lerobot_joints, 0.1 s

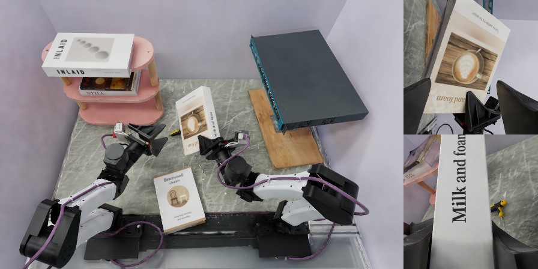R joints 61 78 24 58 42 35, 266 -28 214, 94 33 5, 29 -74 -61, 41. L joints -18 61 12 48 15 -90, 285 131 216, 84 -55 -1, 2 0 100, 84. Camera -179 8 966, 52 -2 -85, -2 -100 2
{"right_j1.pos": 60.7, "right_j2.pos": 78.2, "right_j3.pos": 23.6, "right_j4.pos": 58.0, "right_j5.pos": 41.7, "right_j6.pos": 35.1, "right_grip.pos": 47, "left_j1.pos": -17.7, "left_j2.pos": 60.8, "left_j3.pos": 11.7, "left_j4.pos": 47.8, "left_j5.pos": 15.3, "left_j6.pos": -90.2, "left_grip.pos": 95}

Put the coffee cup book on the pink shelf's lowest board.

{"right_j1.pos": 61.9, "right_j2.pos": 78.7, "right_j3.pos": 24.9, "right_j4.pos": 56.1, "right_j5.pos": 43.8, "right_j6.pos": 17.2, "right_grip.pos": 35, "left_j1.pos": -21.2, "left_j2.pos": 63.3, "left_j3.pos": 11.6, "left_j4.pos": 51.7, "left_j5.pos": 17.3, "left_j6.pos": -89.7, "left_grip.pos": 95}
